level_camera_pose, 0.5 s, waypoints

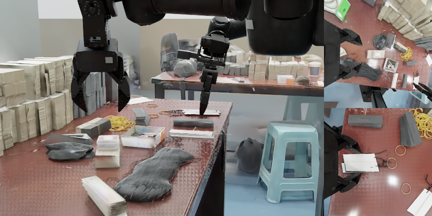R 145 348 1433, -18 98 2, 10 0 99, 73. L -130 204 861, -2 91 41, 100 0 5, 65. Camera 354, 0 23 97, 100 0 0
R536587608482598502510500599073 L467551465498591541600500505065

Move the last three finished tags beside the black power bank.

R535584609481598502510500600056
